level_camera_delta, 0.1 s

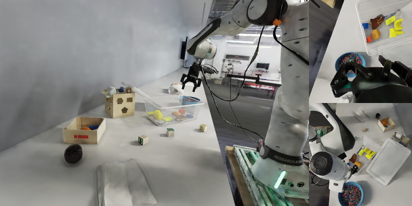R 254 206 1032, -18 98 -6, -95 -19 -23, 82. Camera 358, 2 29 96, 100 -8 0

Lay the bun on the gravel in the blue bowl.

R476500462502508494499
